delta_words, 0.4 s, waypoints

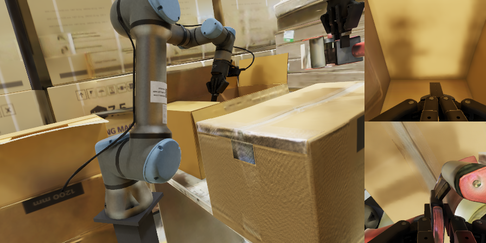R 422 5 657, 0 100 0, -3 0 100, 18. L 115 149 1056, -37 90 -25, 56 0 -83, 1. Camera 389, -4 20 98, 98 18 0

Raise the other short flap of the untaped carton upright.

R left 2 away 7 ccw 2 close 18 L left 73 down 34 near 39 tipnear 5 tipleft 7 close 1
